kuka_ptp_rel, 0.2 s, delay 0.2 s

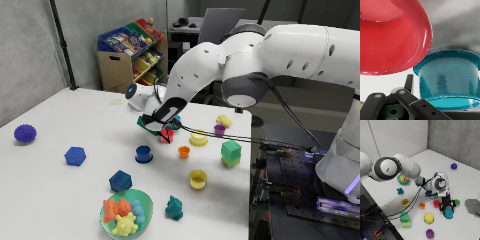R joints 6 84 -37 -62 -1 124 116, 610 -341 21, -34 -58 -74, 86 -52 1, 81. Camera 349 561 659, 21 -81 -55, -97 -25 0

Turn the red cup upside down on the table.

PTP_REL {A1 0.01, A2 0.02, A3 -0.03, A4 -0.03, A5 0.06, A6 0.02, A7 -0.05}
GRIP(87.6)
